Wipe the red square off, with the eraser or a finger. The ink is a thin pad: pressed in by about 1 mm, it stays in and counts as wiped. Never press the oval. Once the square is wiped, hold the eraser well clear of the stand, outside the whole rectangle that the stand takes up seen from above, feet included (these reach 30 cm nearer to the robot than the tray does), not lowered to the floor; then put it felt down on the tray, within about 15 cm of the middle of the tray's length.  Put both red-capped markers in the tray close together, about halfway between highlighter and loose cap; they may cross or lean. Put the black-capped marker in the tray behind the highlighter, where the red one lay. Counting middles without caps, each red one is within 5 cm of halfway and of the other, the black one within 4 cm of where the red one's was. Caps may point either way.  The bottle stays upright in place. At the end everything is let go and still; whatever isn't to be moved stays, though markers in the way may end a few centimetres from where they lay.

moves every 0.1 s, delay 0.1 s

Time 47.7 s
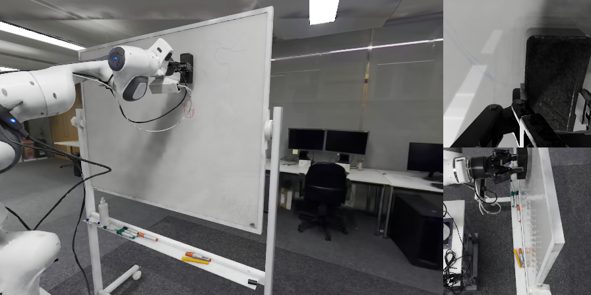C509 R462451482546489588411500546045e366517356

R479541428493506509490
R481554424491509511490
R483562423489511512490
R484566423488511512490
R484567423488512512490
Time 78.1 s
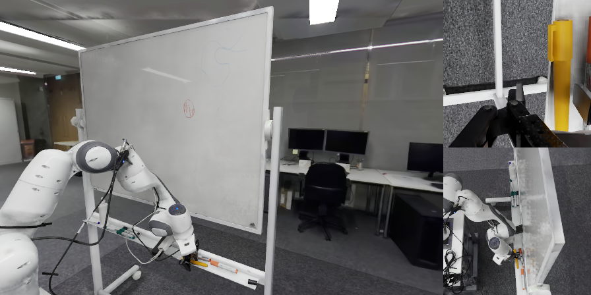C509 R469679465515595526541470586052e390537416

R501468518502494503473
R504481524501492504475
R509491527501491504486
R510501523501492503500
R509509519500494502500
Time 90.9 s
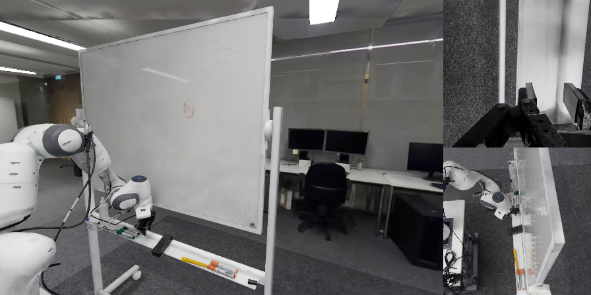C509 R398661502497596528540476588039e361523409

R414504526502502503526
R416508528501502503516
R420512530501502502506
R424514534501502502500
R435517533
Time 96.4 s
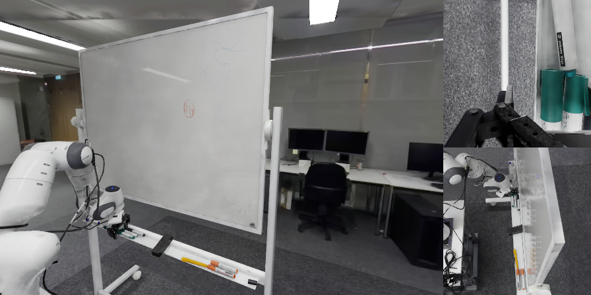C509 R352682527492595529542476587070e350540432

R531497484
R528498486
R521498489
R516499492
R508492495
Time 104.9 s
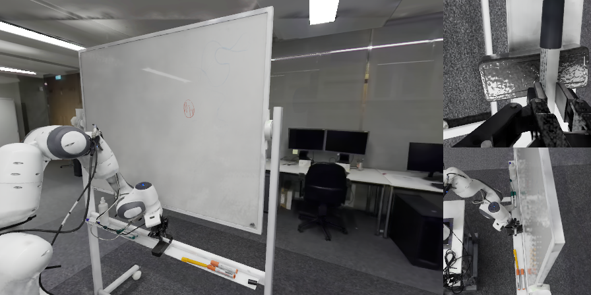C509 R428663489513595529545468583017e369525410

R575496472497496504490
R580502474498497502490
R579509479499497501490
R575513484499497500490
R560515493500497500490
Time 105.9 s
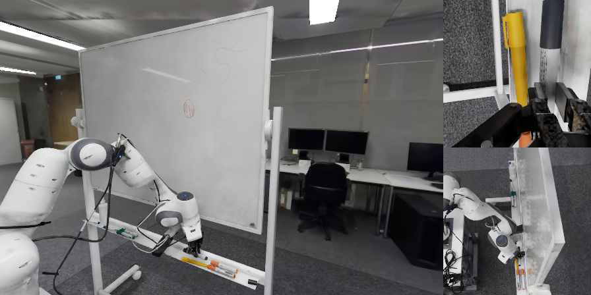C509 R474671471513597522544474586017e389535415

R503493510503498500490
R501491509503498500490
R500490509503498500490
R500490508503498500490
R500491507
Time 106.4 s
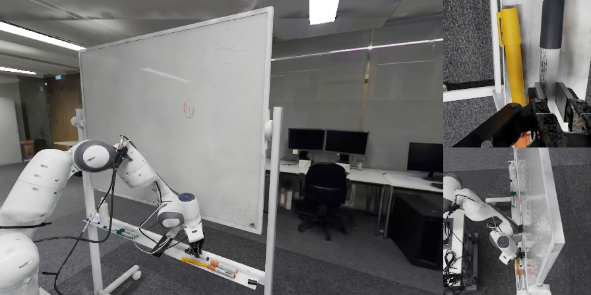C509 R475672472513596523543474586017e390536416

R498493504
R497495502
R496496500
R496497500
R497497499
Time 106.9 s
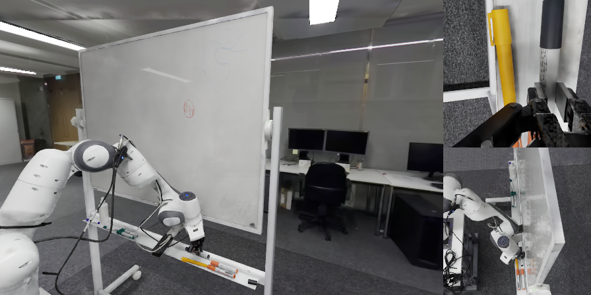C509 R476671474513596525542472586017e390536416

R497498499
R498500498
R498501497
R498501497
R498501498
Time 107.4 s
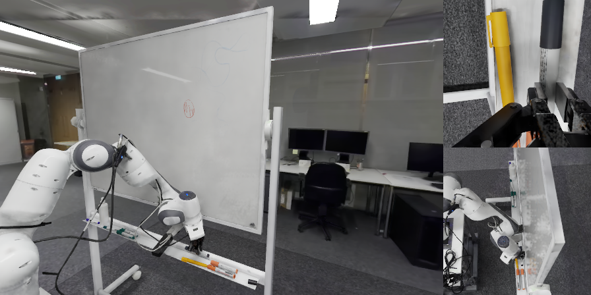C509 R475670474512596525542472586017e389536416

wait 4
R501502500
R503505500
R504510500
R505515500
R505518500
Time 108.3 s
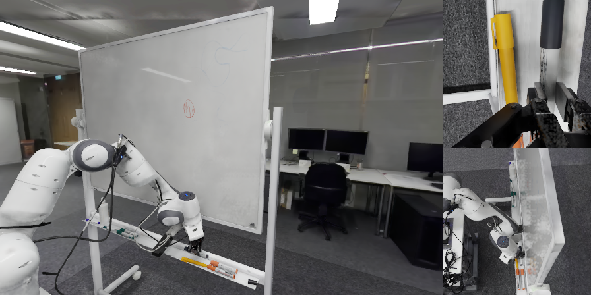C509 R474670474512596525543472586017e389536416

R506520501
R508519501
R510517501
R511514502
R511512503
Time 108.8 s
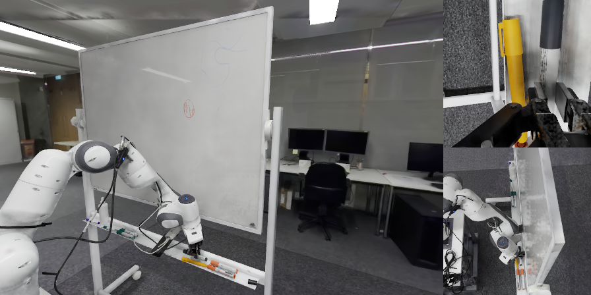C509 R473674473510596525543473586017e390537416

R511510503
R511509504
R512508504500500498514
R512508503500500498508
R512508503500500498508
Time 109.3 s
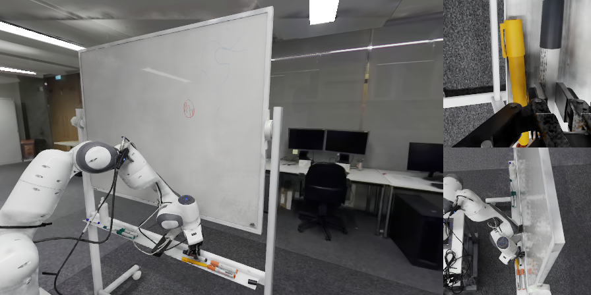C509 R473675473510596525543473586021e391537417

R511507503
R507500501
R503493500
R498477496
R495464491
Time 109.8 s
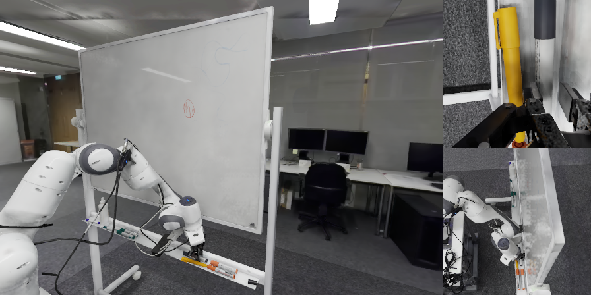C509 R476676473512596525542472586025e392538417

R487448484
R477438477
R462432469499501503540
R452430462499501504540
R447436458500501505540
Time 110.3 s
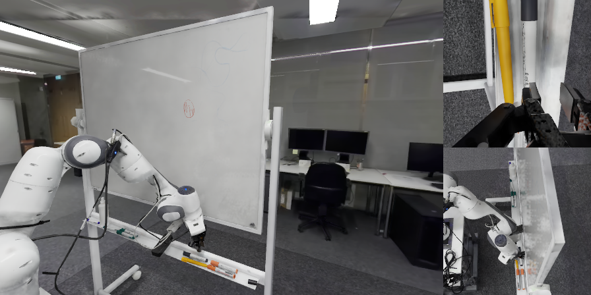C509 R477660470516596525540471587032e386531410

R445443456500501505540
R450458462500501505540
R456471469500501505531
R465484478500501505521
R472494485499501505511
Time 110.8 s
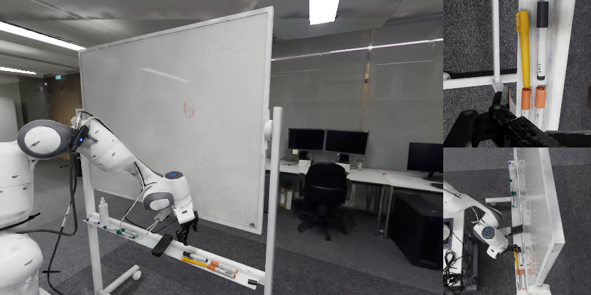C509 R467642460516595526540470587081e374519393

R478498489499501504500
R481500491499501504500
R483500492499501504500
R484499492499502504500
R486498493499501503500
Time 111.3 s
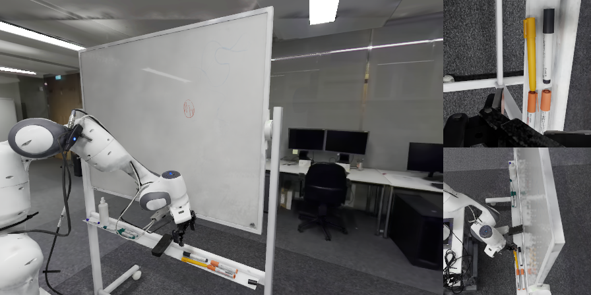C509 R464642458514596525541471587087e372518390

R490496496
R494497498
R498498499
hold
R502501500
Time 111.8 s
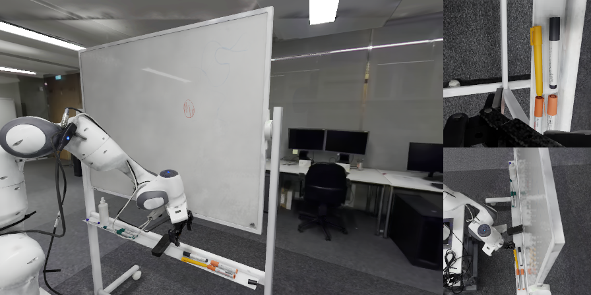C509 R461641457512596525542472586087e370517387

R502502501
R502502501
R502502501
R502502501
R502502501
R502502501
R502502501
R502502501
R502501501
R502500501
R503500502
R503499502
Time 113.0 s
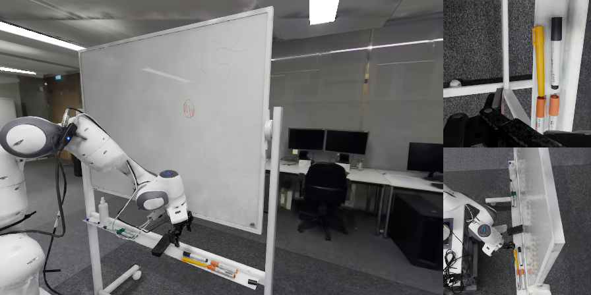C509 R461641456512596524542473587087e371517387

R502499502
R502499501
hold
hold
hold
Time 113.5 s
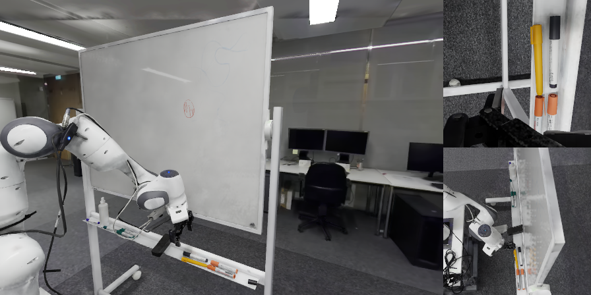C509 R461641457512596524542473587087e371517388

done
